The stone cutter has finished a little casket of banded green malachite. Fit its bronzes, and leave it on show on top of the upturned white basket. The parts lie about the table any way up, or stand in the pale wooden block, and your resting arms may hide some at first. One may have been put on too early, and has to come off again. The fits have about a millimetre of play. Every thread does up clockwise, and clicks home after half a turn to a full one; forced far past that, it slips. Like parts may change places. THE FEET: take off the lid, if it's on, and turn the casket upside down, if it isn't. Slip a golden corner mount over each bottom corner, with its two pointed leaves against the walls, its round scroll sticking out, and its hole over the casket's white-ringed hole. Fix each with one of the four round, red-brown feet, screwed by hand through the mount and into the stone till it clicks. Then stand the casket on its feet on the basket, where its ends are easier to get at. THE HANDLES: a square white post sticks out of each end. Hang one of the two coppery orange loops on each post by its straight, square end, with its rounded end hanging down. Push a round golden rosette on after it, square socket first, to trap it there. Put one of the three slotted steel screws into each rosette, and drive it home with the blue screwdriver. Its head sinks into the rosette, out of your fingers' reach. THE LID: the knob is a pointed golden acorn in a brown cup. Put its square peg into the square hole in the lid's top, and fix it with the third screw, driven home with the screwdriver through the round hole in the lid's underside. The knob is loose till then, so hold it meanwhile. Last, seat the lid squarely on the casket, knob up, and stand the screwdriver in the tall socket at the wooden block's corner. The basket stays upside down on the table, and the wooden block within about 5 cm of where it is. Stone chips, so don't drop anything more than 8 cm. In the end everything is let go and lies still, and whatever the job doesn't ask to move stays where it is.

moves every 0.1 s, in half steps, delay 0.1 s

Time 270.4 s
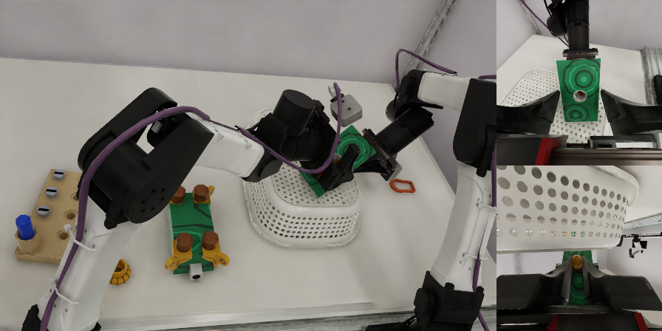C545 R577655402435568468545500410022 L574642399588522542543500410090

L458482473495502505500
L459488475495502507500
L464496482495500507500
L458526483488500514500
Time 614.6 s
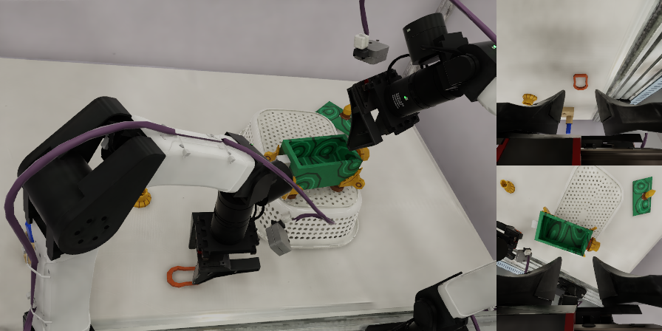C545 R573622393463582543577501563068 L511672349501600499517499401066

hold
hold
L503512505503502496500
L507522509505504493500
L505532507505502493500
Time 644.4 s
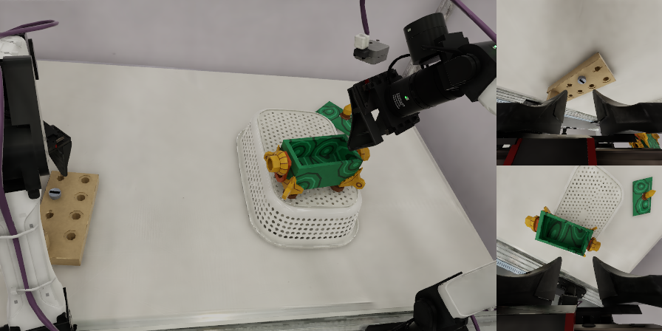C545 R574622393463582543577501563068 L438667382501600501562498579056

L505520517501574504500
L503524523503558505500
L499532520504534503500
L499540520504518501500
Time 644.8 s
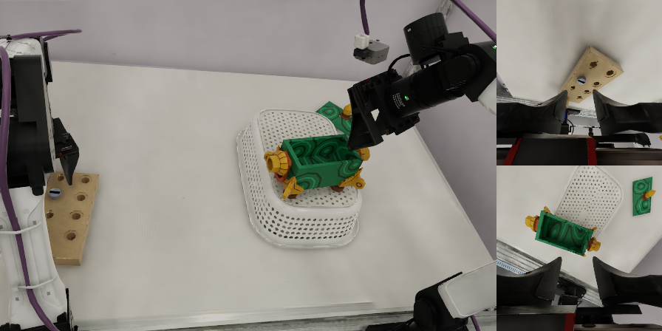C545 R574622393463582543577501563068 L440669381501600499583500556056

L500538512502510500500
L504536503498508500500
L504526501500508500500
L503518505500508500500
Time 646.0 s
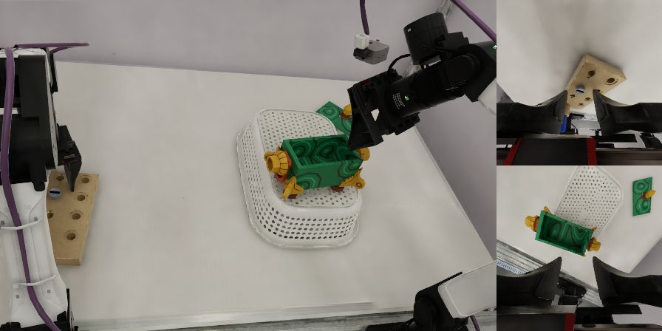C545 R574622393463582543577501563068 L440674383500600499586500550056

hold
hold
hold
L500500500500498498500
L500502500
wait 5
L500498502502498498460
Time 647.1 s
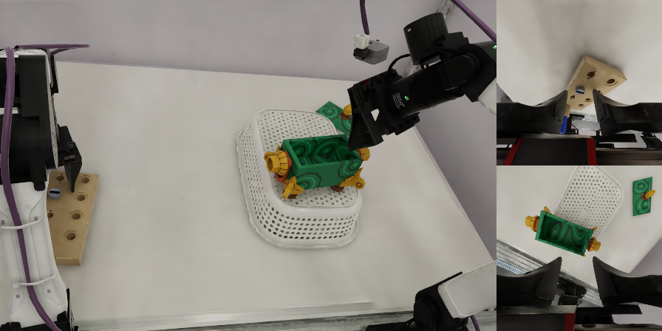C545 R574622393463582543577501563068 L440675383500600499587500550056

L502498502502498498460
L502500500502498500460
L502498500500498500480
L500498500500498500481
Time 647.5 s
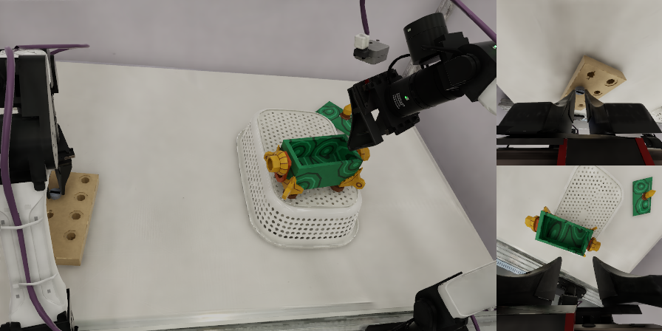C545 R574622393463582543577501563068 L440675383500600500587500550020

L500498500502498500481
L503488494498498498490
L508476487495498495490
L521450493500500488490
L536426504507502481490
L580404519527508458490
L621390531546512438490
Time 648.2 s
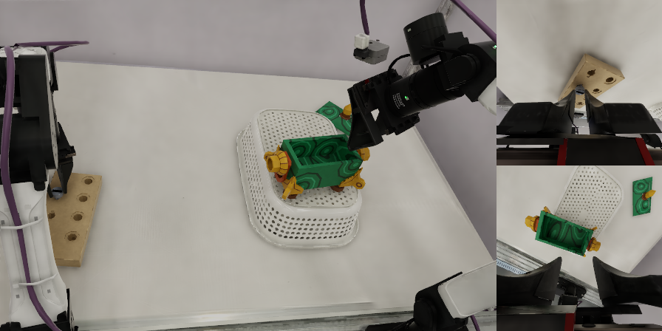C545 R574622393463582543577501563068 L443672383506600500586494550020

L659384531561516420490
L684386529568522413490
L692396528569526410490
L691396536573526410490
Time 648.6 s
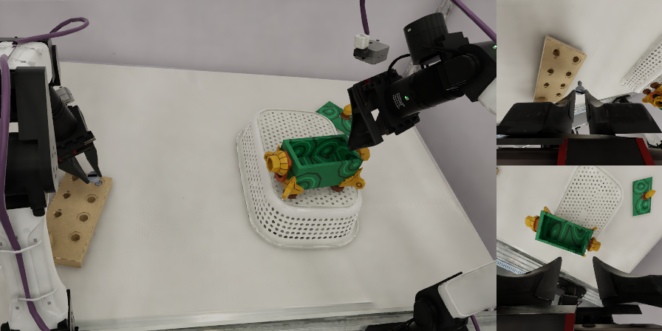C545 R574622393463582543577501563068 L462660385537590521581457540020

L684388541575524408490
L679374544579524409490
L678352540587526408490
L675336533593528407490
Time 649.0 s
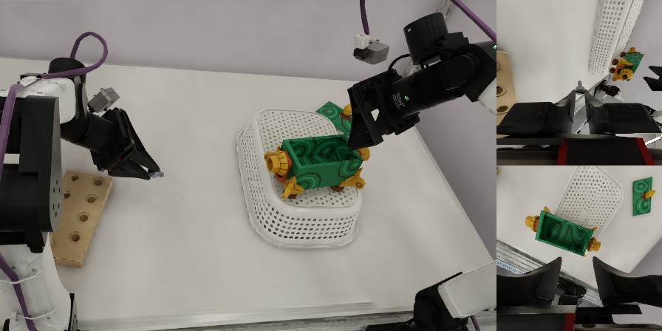C545 R574622393463582543577501563068 L492650386574555539555417514020

L671344508587528408490
L674350487584530406490
L673396480565528419490
L676438477549526431490
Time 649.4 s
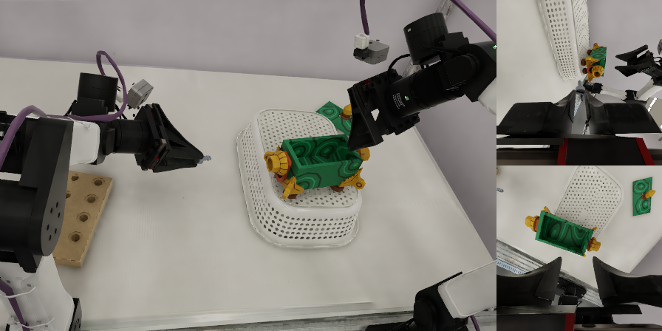C545 R574622393463582543577501563068 L508641389587523543530405490020

L656470474532526448490
L632490474518522462490
L585478485518512474490
L536456506521500483490
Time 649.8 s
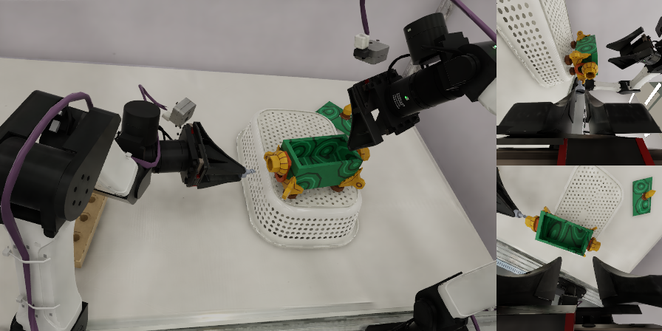C545 R574622393463582543577501563068 L529646382595508529513402487020

L505446519524494488490
L499456518520494491490
L500466514515496492490
L498470514515496494490
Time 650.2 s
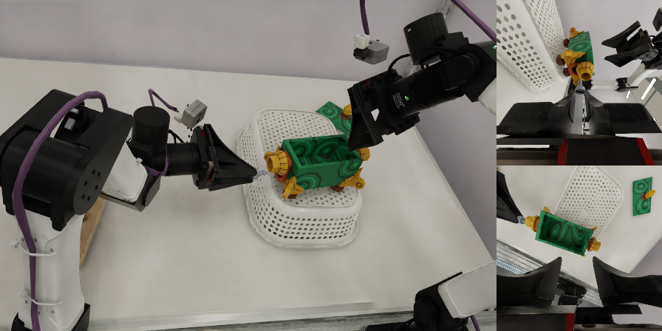C545 R574622393463582543577501563068 L530642383595504531509402483020

L498474512513496496490
L498480512509496497490
L498486510506498499490
L499488508
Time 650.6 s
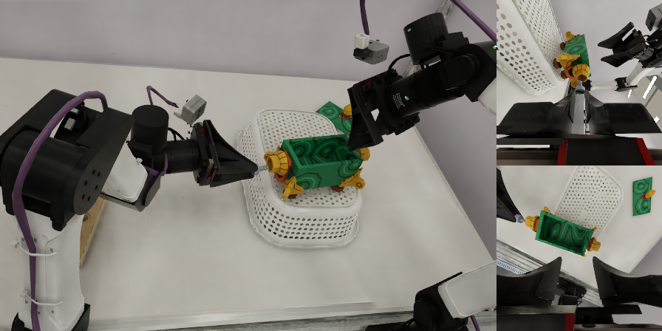C545 R574622393463582543577501563068 L530640384595501532508403479020

L499490506
L500494502
hold
hold
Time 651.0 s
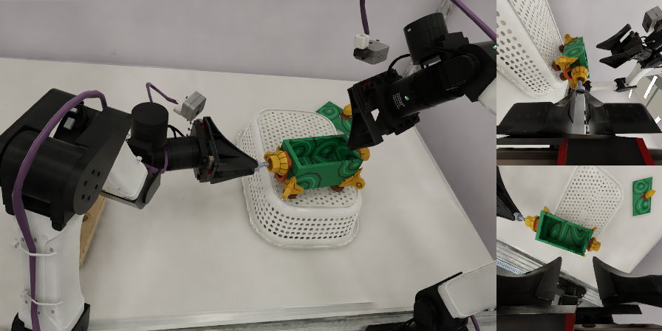C545 R574622393463582543577501563068 L530639385595500532507403477020

hold
L502498500
hold
L508498503500498500490
L510500504
L514500504
L514500504
L514502500
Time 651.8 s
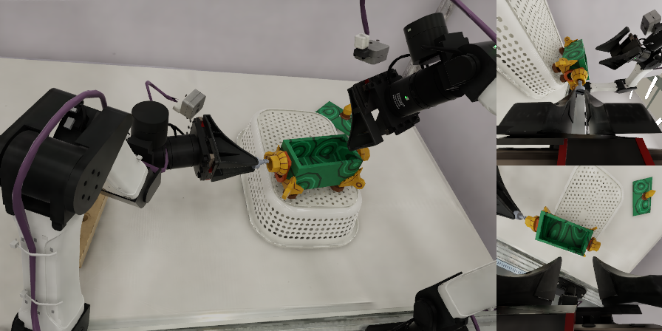C545 R574622393463582543577501563068 L530638386594499534508403477020

L515506496
L515508494
L513508494
L513508494
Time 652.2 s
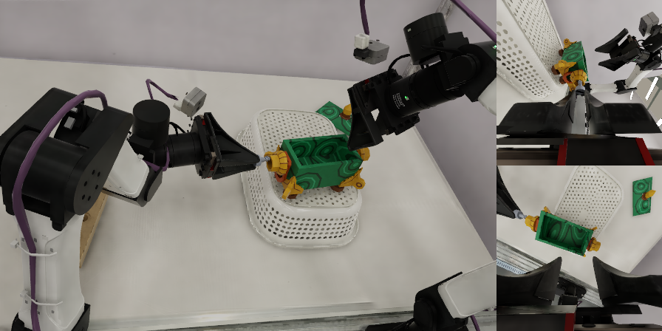C545 R574622393463582543577501563068 L530638387594499535508403476020

L513508494
L511508494
L511508496
L509508495
L507508497
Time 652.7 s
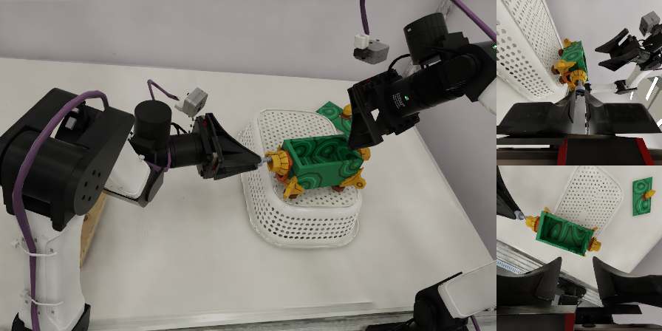C545 R574622393463582543577501563068 L531638387594499535508403476020

L504508499
L500508500
L496508501
L495508503
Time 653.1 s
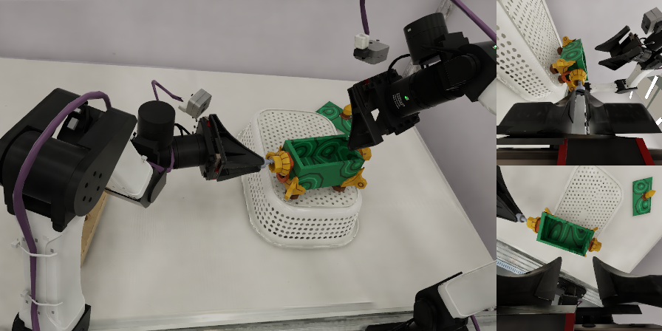C545 R574622393463582543577501563068 L532638386594499534507403476020

L495508503
L496508501
L496506501
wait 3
L500502498
L502502498502498498490
L505504497
L505506493
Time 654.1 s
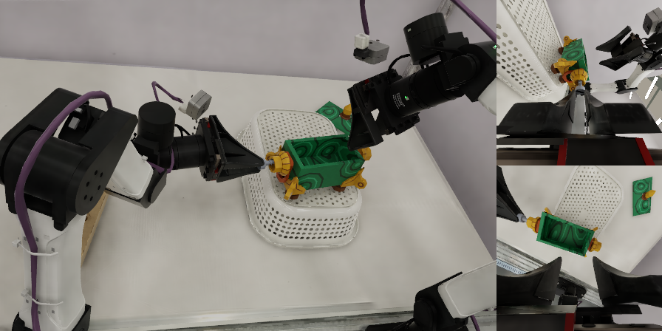C545 R574622393463582543577501563068 L532639386594500534508403477020

L503502496
L505498497502498498490
L505498497
L505498497
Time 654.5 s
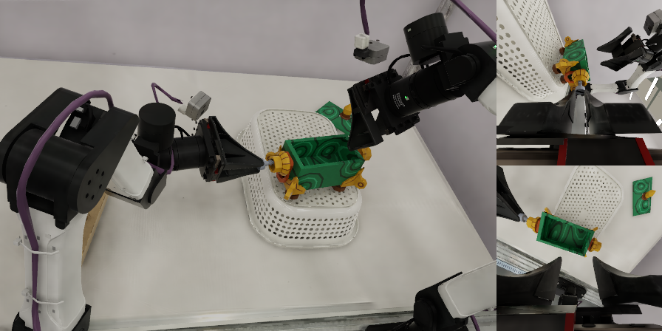C545 R574622393463582543577501563068 L532639386594500534508403477020

L505498495
L505498495
L505498495
L505498495
L503498496
hold
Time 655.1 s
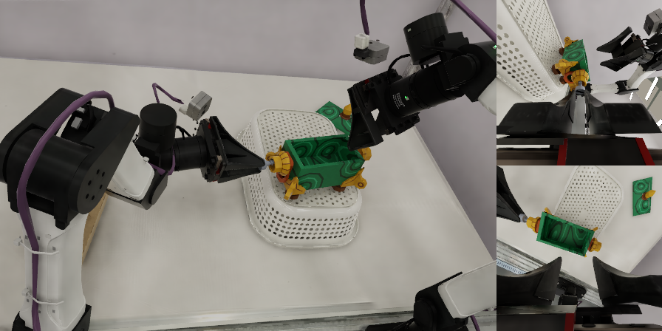C545 R574622393463582543577501563068 L533639386594499535508403477020

hold
hold
hold
hold
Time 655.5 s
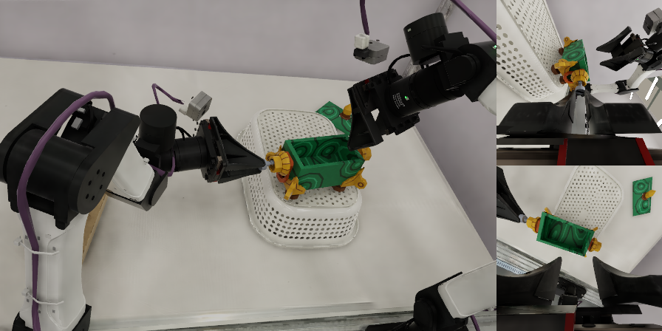C545 R574622393463582543577501563068 L533639386594499535508403476020

L494498497
L488498496
L485496496
L480492499502500498490
L486490496
L493490493
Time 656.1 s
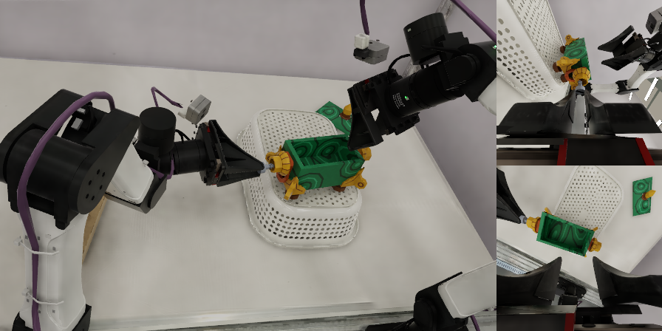C545 R574622393463582543577501563068 L532640385594500535508403478020

L495490495
L496488497
L494486501
L494488501
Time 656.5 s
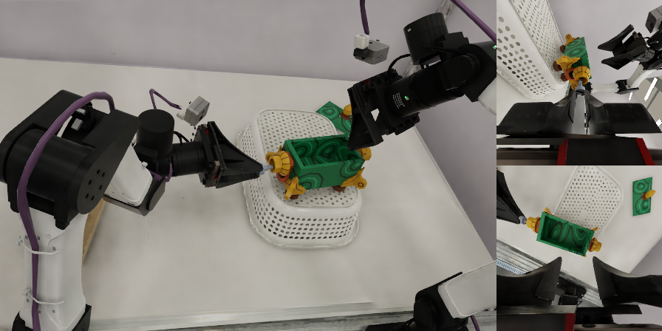C545 R574622393463582543577501563068 L532640385594499535507403478020

L494488501
L494488499
L496488499
L496490499
L496490499
L496490499
L498492500
L498496500
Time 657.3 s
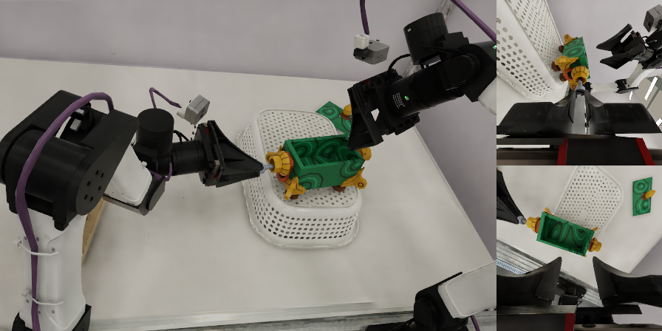C545 R574622393463582543577501563068 L532639384594498535507403476020

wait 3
L502502502
L504502503500498502490
L507502505
L511502508
L515502506
L517502509
L517500511
L517500509
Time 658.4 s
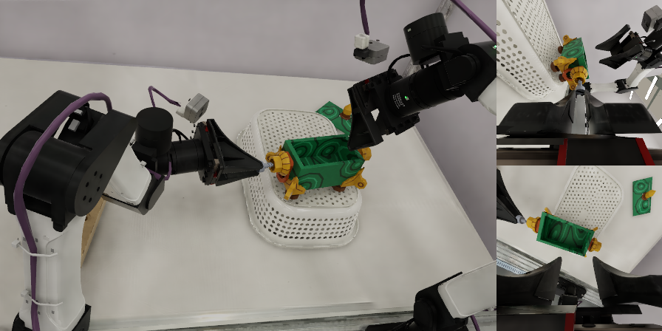C545 R574622393463582543577501563068 L532639385594498535507403476020

L517500509
L517500509
L515500508
L515500508
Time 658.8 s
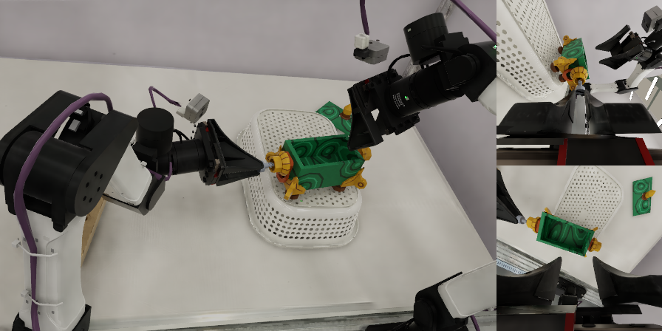C545 R574622393463582543577501563068 L532639385594498535507403476020

L513502506
L507508505
L501510504
L500510502
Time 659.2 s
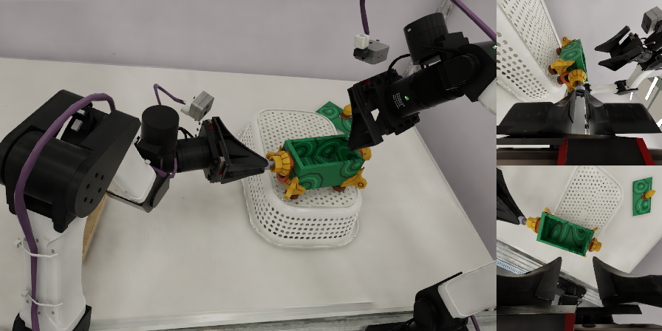C545 R574622393463582543577501563068 L534638385594498535507403476020

L500508502
L500506502
L500506500
hold
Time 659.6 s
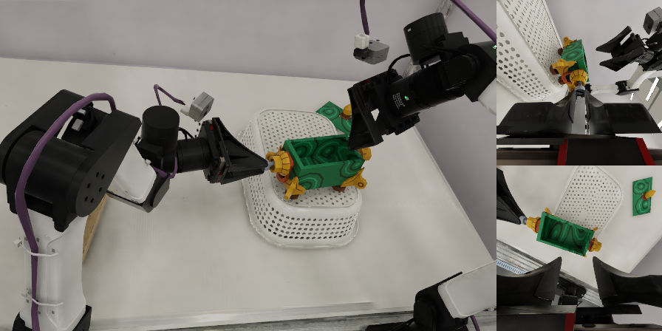C545 R574622393463582543577501563068 L534639386593499536508403476020

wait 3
L502500500
hold
L506500501
L510500502
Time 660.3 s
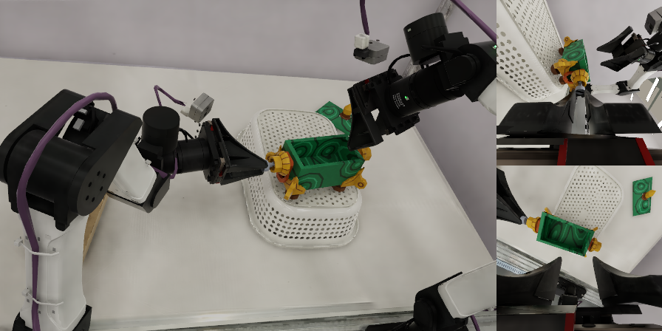C545 R574622393463582543577501563067 L534639386593499536508403477020

L514498504
L515498504
L512496504
L510496504
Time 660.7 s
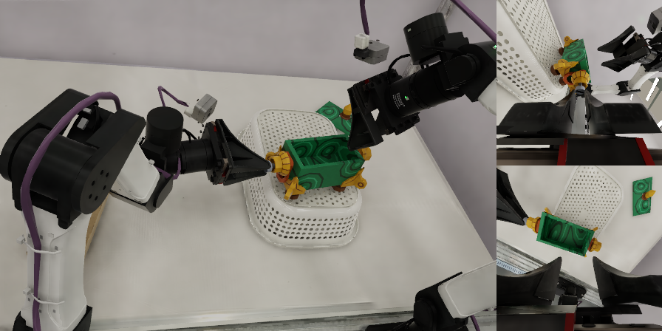C545 R574622393463582543577501563067 L536639386594499535508403477020

L506498503
L504498503
hold
hold
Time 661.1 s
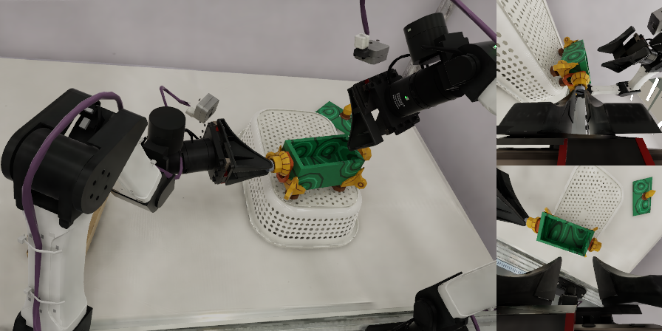C545 R574622393463582543577501563067 L536639386593499535508403476020

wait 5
L502500500
L502500500504500501490
L504502501517500507490
L502504500530500513490
L504502501546500517490
L502502500553500522490
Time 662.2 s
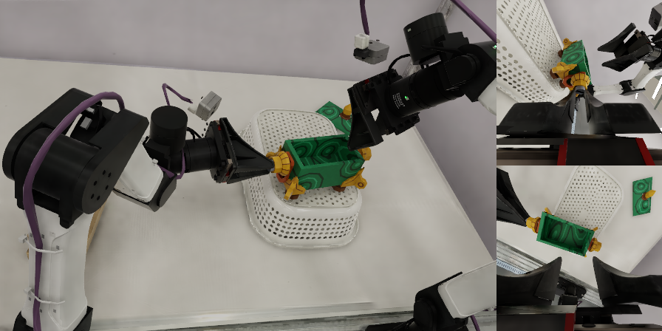C545 R574622393463582543577501563067 L537639387594498535511406466020

L502500498546500519490
L503496496536500516490
L501498494521500511490
L501498494509500507490
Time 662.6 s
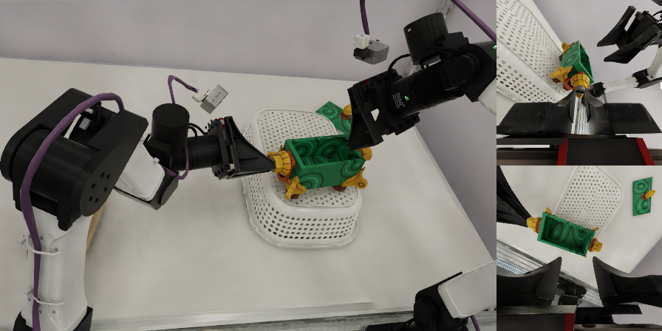C545 R574622393463582543577501563067 L538639387594497534516415449020

L501498494
L501498494
L499498494
L499498494
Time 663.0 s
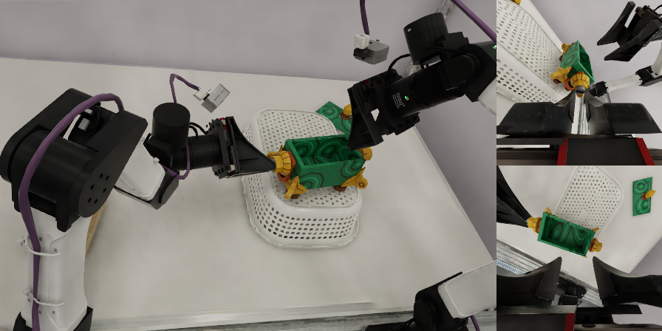C545 R574622393463582543577501563067 L538639387594497534517417446020

L499498496
L499500496
L499498496
hold
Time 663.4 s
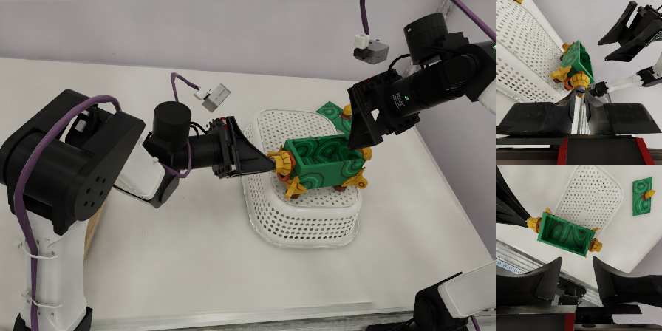C545 R574622393463582543577501563067 L538639387594499535519417447020

hold
hold
L500500498502500498533
L500500498502500498533
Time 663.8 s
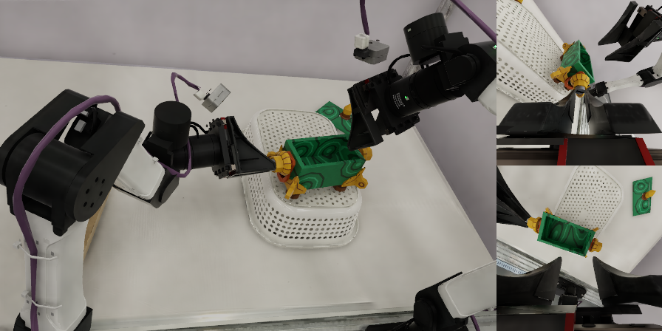C545 R574622393463582543577501563067 L538639387594499535519417447021

L500500498502500498530
hold
hold
hold
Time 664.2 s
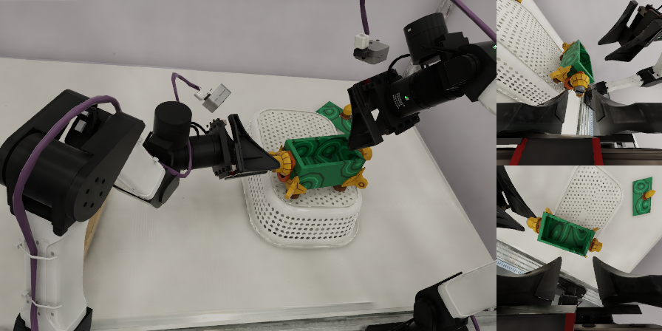C545 R574622393463582543577501563067 L538639387594499535519417447052

hold
L491500495500502500500
L485500490500504500500
L466502483
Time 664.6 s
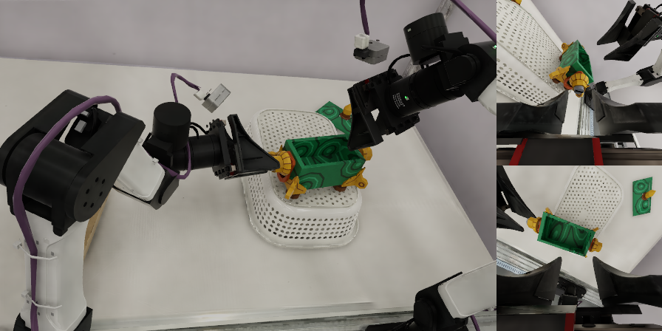C545 R574622393463582543577501563067 L538639386594499534518418446052

L451498478
L448496486498498500500
L454494497498496500500
L458512497481488505500
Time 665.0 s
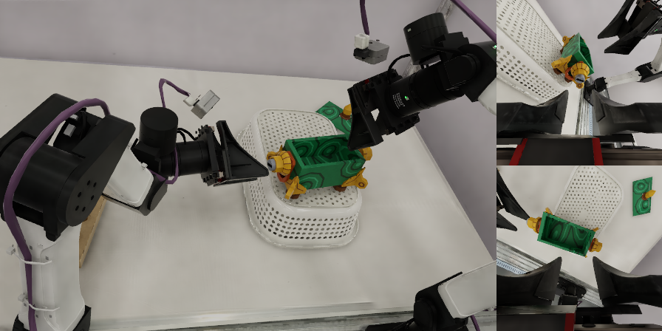C545 R574622393463582543577501563067 L532640383594500534518417447052

L454532495462482510500
L421550475434464520500
L392562463413450527500
L367562445400438531500
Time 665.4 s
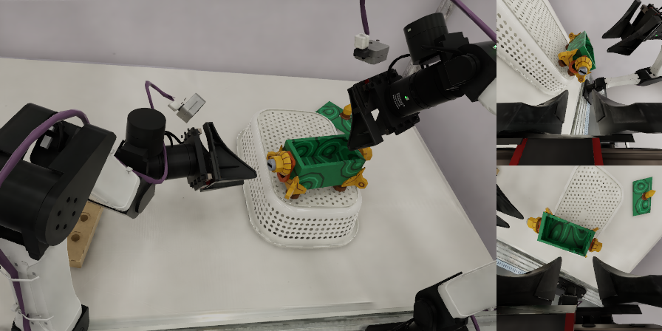C545 R574622393463582543577501563067 L525642380591508540526412460052

L358562435394434532500
L356568427390434531500
L355572419386432531500
L353560418386430529500
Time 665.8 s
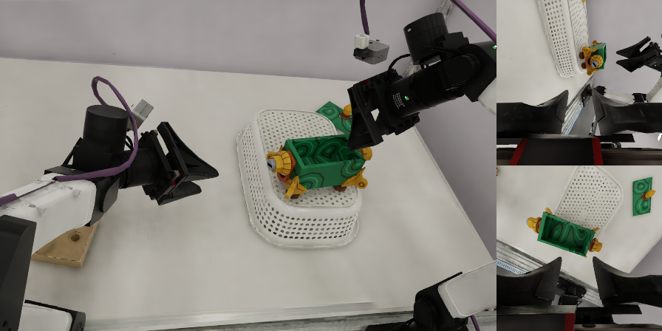C545 R574622393463582543577501563067 L504644373571538559544410506052

L351536418394428528500
L351524416398428529500
L356526411399430527500
L363530408399432525500
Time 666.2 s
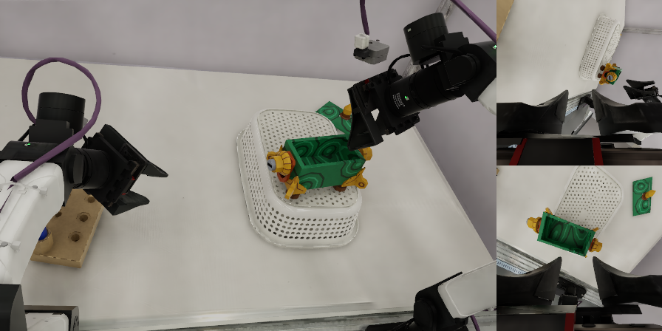C545 R574622393463582543577501563067 L481644368541568560542427554052

L365528408399432523500
L365524408401432523500
L367516408403432523500
L370510415409432522500
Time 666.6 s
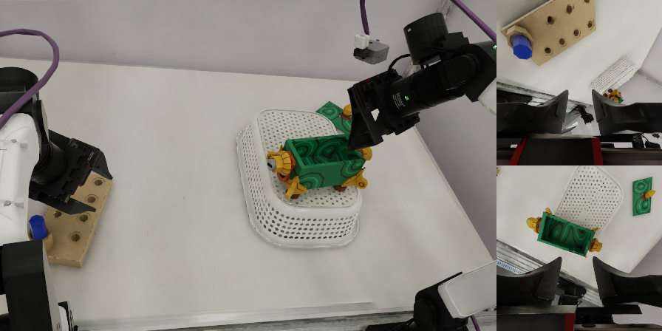C545 R574622393463582543577501563067 L460646361514591538524460588052

L370506423414432521500
L398518442433446514500
L424530456450458508500
L466536460465476501500
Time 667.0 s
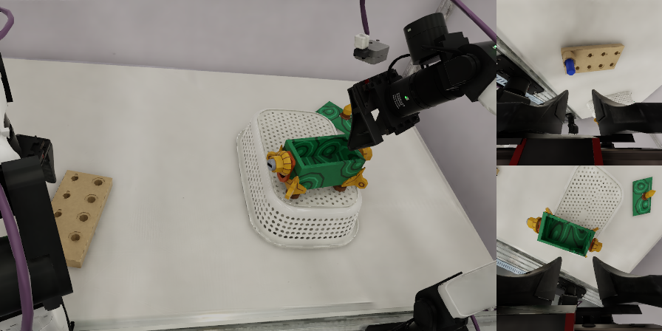C545 R574622393463582543577501563067 L442648357499599512501488599052

L489532464476486496500
L501524466481490495500
L503520470483492495500
L500510476485492496500
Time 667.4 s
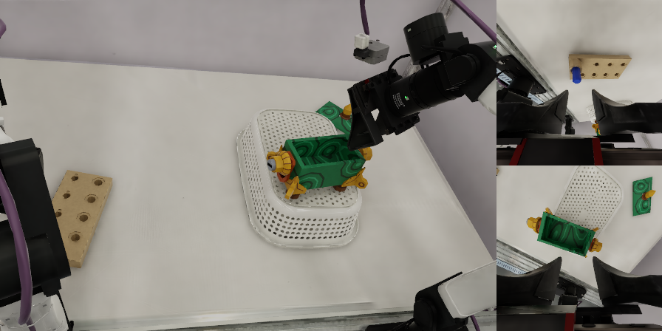C545 R574622393463582543577501563067 L441651356499600507499493600052

L499508478486492496500
L500508476486492496500
L500508476486492496500
L502508476486492496500
L503506480486494496500
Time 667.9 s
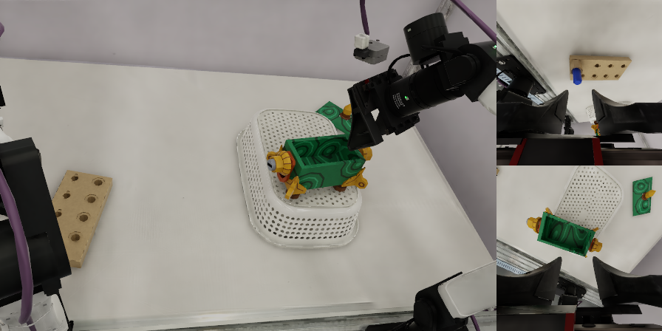C545 R574622393463582543577501563067 L440652355498600507497493600052

L507504483490498496500
L506502489494500497500
L503498492
hold
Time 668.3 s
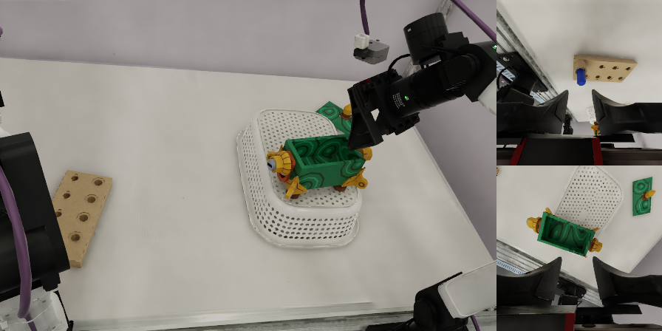C545 R574622393463582543577501563067 L441653353500600502495498600052

hold
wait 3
L502508512502498500500
L503520523
L503532523
